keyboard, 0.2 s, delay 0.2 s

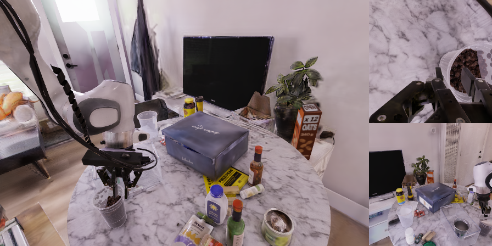R -235 454 407, -13 96 -23, -99 -13 2, 32. Camera 584, -4 47 88, 100 8 0

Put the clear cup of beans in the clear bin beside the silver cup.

> x31
